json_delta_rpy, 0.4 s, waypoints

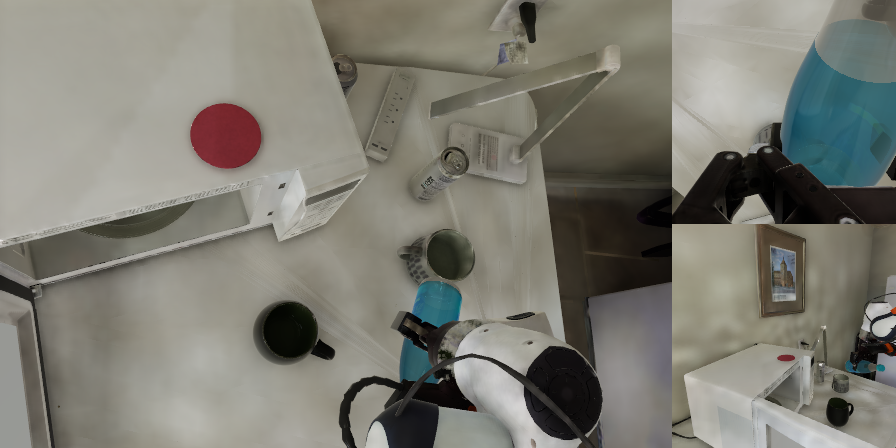R 477 -109 242, 16 -8 -98, 53 85 2, 66. Camera 454 196 982, 24 -23 -94, -6 -97 23

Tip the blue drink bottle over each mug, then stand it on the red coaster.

{"arm": {"position": {"x": 27.2, "y": -85.0, "z": -16.5}, "rotation": {"roll": -5.4, "pitch": -6.6, "yaw": -29.3}, "grip": 0.30}}
